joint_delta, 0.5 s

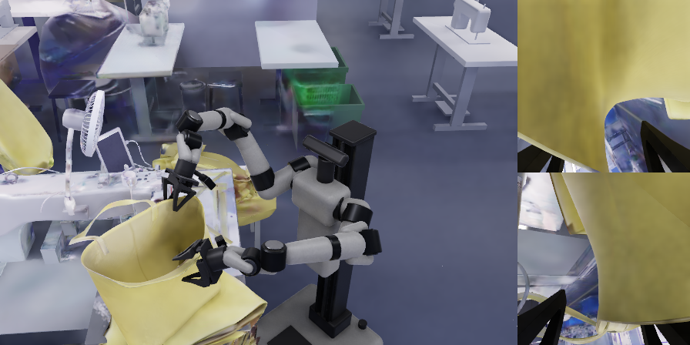R joints 16 153 72 -78 31 -56 -64, 562 -117 699, 58 12 -81, 7 98 20, 59. L joints 38 153 78 -79 32 -32 -24, 653 70 646, 64 -66 -40, -6 48 -88, 59. Torso joints 454. Base. Camera 1040 835 1517, -53 -63 -56, -76 65 0

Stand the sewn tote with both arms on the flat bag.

R418455473472596475410501 L467351531387486494430501
